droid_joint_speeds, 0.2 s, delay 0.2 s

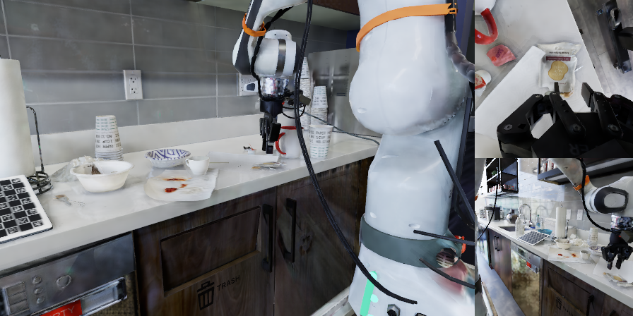R joints 4 15 -31 -122 17 135 -100, 518 -247 65, 5 5 -100, -88 48 -2, 39. Camera -182 486 270, 74 -64 -23, -66 -75 0

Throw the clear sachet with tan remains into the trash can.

[0.00, 0.07, 0.01, -0.01, 0.07, 0.06, -0.04, 0.55]
